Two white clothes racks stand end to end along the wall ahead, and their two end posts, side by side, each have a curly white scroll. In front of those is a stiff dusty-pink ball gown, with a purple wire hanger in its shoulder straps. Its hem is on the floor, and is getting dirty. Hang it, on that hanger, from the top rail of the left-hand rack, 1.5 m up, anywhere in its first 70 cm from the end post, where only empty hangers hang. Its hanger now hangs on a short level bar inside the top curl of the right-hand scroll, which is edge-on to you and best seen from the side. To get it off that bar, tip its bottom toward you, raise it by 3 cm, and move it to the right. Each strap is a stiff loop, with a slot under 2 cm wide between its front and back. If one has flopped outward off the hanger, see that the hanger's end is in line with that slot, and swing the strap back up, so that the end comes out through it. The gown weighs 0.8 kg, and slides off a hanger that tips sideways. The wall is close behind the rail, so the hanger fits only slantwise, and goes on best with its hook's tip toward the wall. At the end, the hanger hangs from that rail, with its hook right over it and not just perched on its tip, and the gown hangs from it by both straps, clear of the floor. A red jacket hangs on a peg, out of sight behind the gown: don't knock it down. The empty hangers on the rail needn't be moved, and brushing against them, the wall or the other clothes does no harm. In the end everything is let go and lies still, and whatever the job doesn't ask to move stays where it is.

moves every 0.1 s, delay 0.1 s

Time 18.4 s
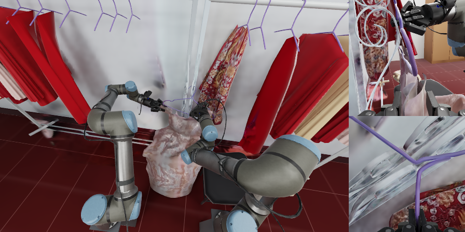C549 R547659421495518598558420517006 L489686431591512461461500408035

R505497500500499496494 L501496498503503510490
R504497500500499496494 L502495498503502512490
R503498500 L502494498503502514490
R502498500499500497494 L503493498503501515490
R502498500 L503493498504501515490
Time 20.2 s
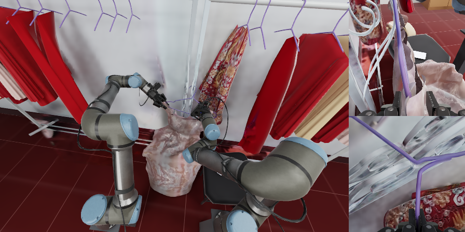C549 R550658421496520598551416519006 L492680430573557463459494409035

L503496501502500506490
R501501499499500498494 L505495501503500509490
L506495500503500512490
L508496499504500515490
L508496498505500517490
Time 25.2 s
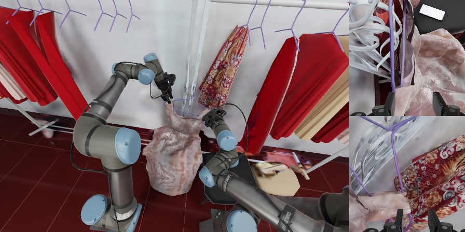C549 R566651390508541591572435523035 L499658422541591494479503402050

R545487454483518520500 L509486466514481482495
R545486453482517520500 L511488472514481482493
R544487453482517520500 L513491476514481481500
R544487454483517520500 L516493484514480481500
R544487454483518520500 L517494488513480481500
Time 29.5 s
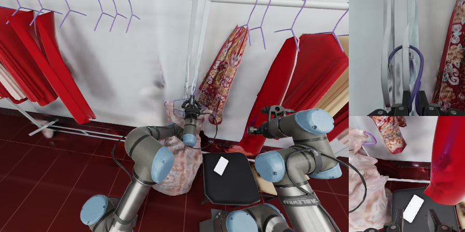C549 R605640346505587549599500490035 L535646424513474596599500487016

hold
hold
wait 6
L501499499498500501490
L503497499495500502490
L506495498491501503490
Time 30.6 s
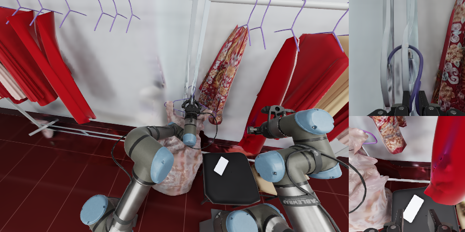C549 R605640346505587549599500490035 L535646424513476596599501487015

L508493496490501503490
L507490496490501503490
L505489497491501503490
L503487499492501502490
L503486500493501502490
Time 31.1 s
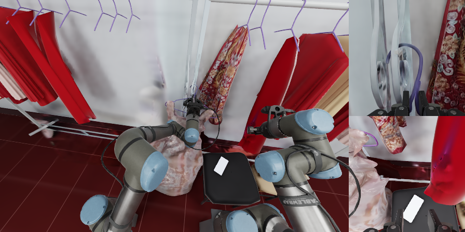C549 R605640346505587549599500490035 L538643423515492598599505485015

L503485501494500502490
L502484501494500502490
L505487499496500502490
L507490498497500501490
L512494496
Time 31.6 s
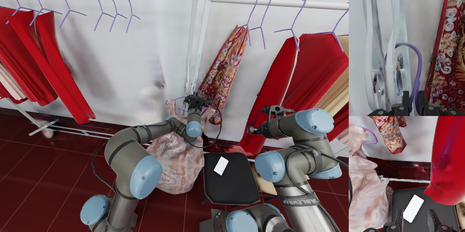C549 R605640346505587549599500490035 L540638423516502599598508484015

L513495496500501501490
L512497496
L510499497
L506500498
L503499499
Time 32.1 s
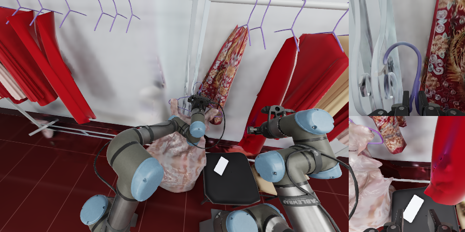C549 R605640346505587549599500490035 L544637421517503599598509483015

hold
hold
L499498495501500499490
L498497491503500499490
L495495480505499498490
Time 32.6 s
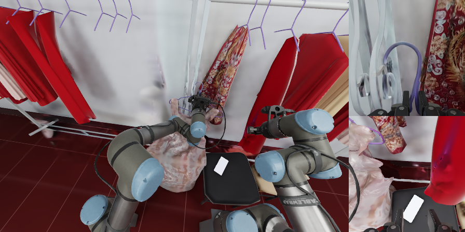C549 R605640346505587549599500490035 L545637421517502599598509483015

L492493472507499497490
L490493466508500496490
L490491466508500496490
L485485472506501496490
L478478477505502496490
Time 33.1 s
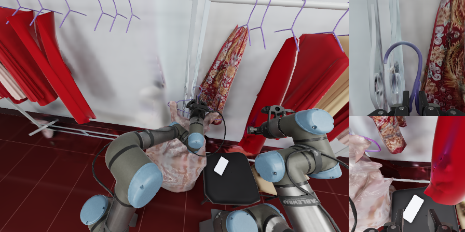C549 R605640346505587549599500490035 L541635408516491598599506484015

L468469485503505497490
L464464490502507498490
L460461494500507499490
L461461494500507498490
L460461493500507498490
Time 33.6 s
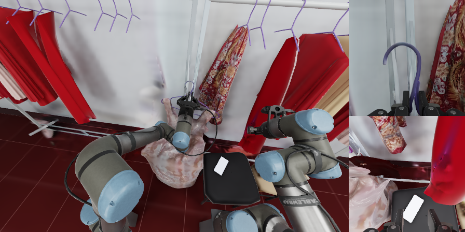C549 R605640346505587549599500490035 L526621403524488596597503476015

L460460493501507498490
L459457495501508499490
L459454497500509499490
L458449498500510499490
L457446499500511499490
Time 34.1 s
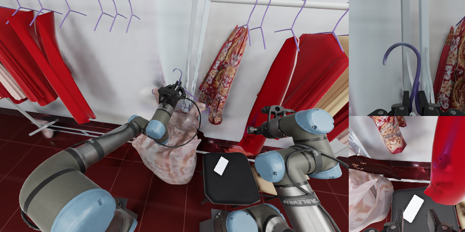C549 R605640346505587549599500490035 L508602402536487592593501464015

L456442500500512499490
L456439502499513500490
L456437502499513500490
L456438502499513500490
L456438502499513500490
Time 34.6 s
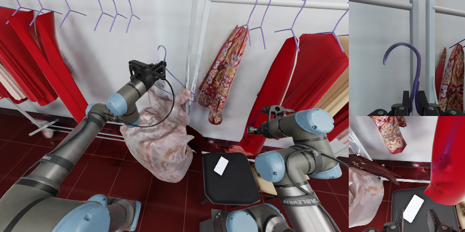C549 R605640346505587549599500490035 L488576404554489583584499446015

L456439502499513500490
L460442505500513500490
L464447509499512500490
L472454516499510500490
L477459520499508500490
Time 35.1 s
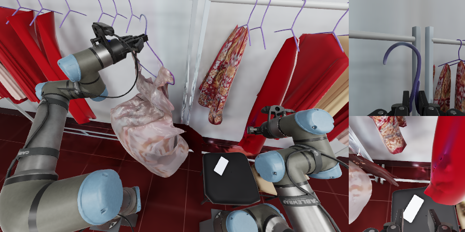C549 R605640346505587549599500490035 L470549407570490571571499430015

L487468528499506500490
L492472533499505500490
L500479538499503500490
L503482540
L506484541499502500490
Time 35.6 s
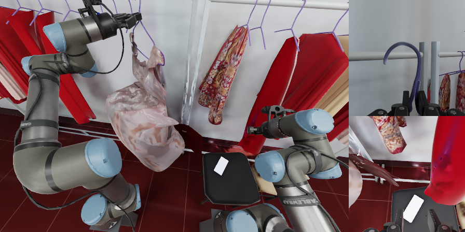C549 R605640346505587549599500490035 L466535421576491565565498424015

L506484541
L505486535
L504489530500501500490
L502492520
L502495513
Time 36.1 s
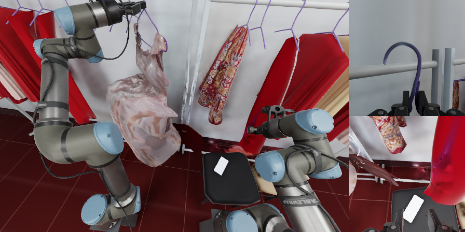C549 R605640346505587549599500490035 L469528437577491563563497423015

L501498505
L500500502
hold
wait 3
L502500504
L505500507
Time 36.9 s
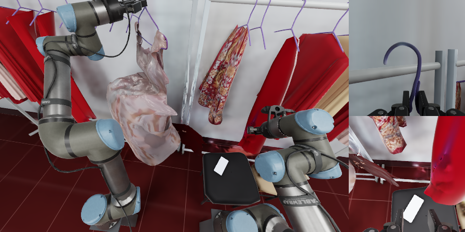C549 R605640346505587549599500490035 L469528440577491563563497422015

L509501514
L511502517
L512502520
L513502520
L513502520
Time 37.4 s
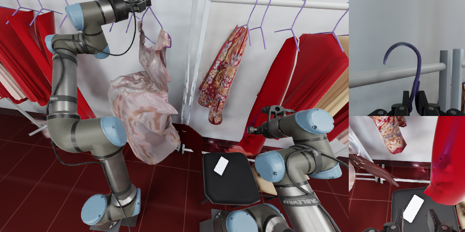C549 R605640346505587549599500490035 L474528446577491563563497422015

L513502520
L511502519
L511503517
L508504514
L505505512
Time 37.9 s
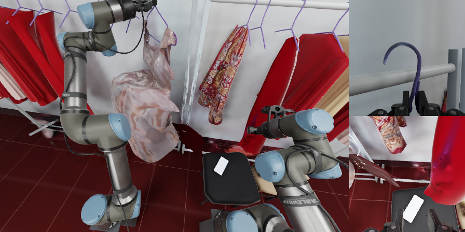C549 R605640346505587549599500490035 L480529454577491563563497422015

L503505511
L503506510
L502509507
L500512504
L499514501
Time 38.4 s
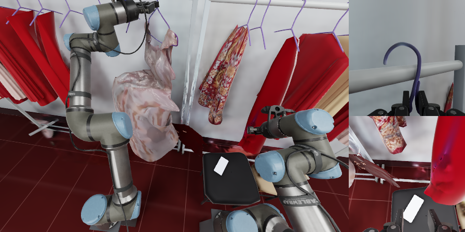C549 R605640346505587549599500490035 L481532459577491563563497422015

L498513499
L498511498
L498509499
L499504500
hold
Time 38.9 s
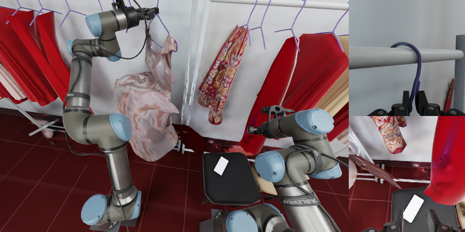C549 R605640346505587549599500490035 L480537458577491563563498422015

hold
hold
hold
L500501501499500500524
L500501501499500500524
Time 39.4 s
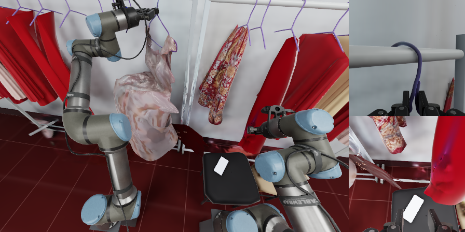C549 R605640346505587549599500490035 L480537458577491563563497422015

L500501500500500500524
L500500500500500500516
hold
hold
hold
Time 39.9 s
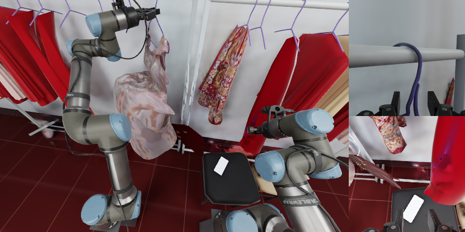C549 R605640346505587549599500490035 L480537459577491563563497422039

hold
hold
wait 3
L496501497
L493501494
L485501485
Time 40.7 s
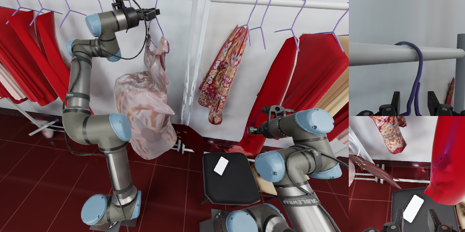C549 R605640346505587549599500490035 L480538458577492563563497422039

L479501478
L476508465
L479514457
L482519449
L483521448
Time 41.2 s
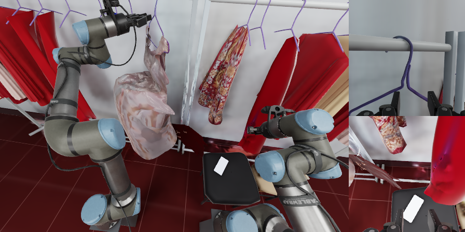C549 R605640346505587549599500490035 L470542445577492563563497422039

L485520453
L487518458
L490513468
L492511473
L495506483
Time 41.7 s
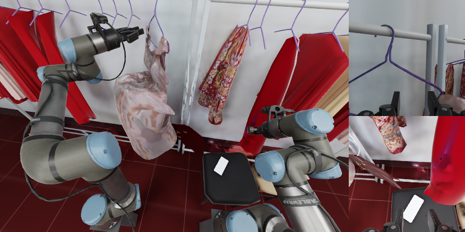C549 R605640346505587549599500490035 L463551427577491563563497422039

L497504487
L499501494
L499501497
hold
hold
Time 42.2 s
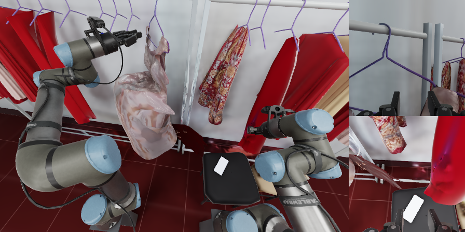C549 R605640346505587549599500490035 L461553423577491563563497422039

hold
hold
hold
hold
hold
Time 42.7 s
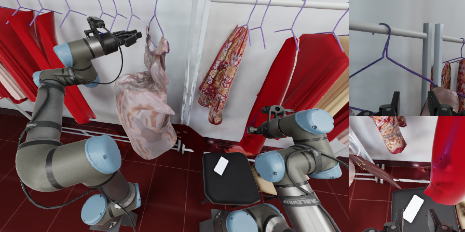C549 R605640346505587549599500490035 L461553423577491563563497422039

hold
hold
hold
hold
hold
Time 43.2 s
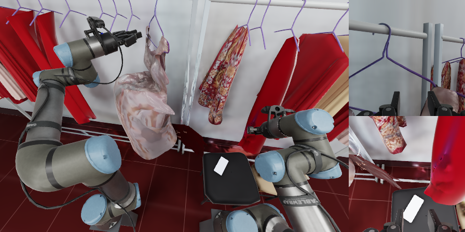C549 R605640346505587549599500490035 L461553423577491563563497422039

done
